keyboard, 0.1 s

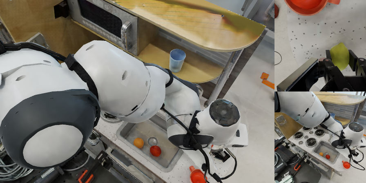R 252 811 272, 14 99 7, -61 3 79, 34. Camera 849, 0 84 54, 100 0 0

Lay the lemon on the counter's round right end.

> a2 f3 x34
